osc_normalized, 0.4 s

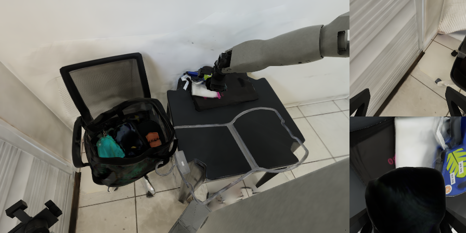R 439 -653 149, 20 -21 -96, 49 -83 29, 70. L 589 282 112, 77 6 -64, -4 -99 -14, 89. Base. Head -49 57. Camera 186 -6 838, 34 -42 -84, -76 -65 1

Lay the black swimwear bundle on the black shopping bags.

[-0.115, -0.271, -0.046, -0.031, 0.024, -0.091, 0.36, 0.000, 0.000, 0.000, 0.000, 0.000, 0.000, -0.98, 0.000, 0.000, 0.000, 0.000, 0.000]
